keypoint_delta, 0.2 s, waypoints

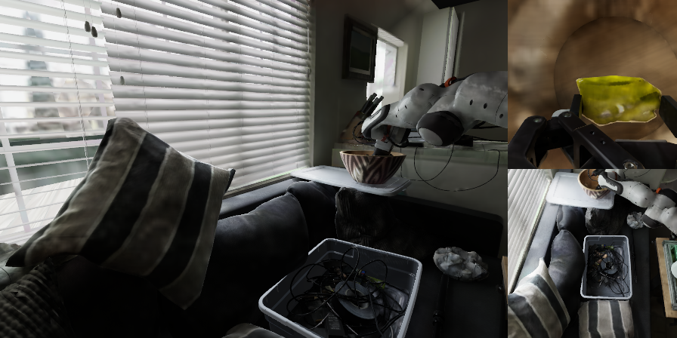R 609 298 1246, -8 91 40, 99 3 14, 76. Camera 392, -1 21 98, 100 3 0

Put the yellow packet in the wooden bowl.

R503511505540498512461495503
